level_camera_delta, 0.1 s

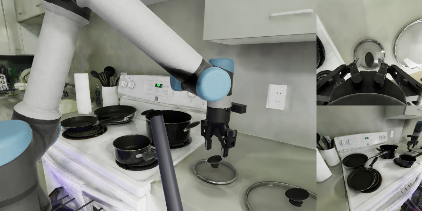R 197 301 594, 1 100 0, 49 -1 -87, 61. Camera 378, 0 24 97, 100 0 0

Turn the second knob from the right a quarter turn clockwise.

R524497546507496484499
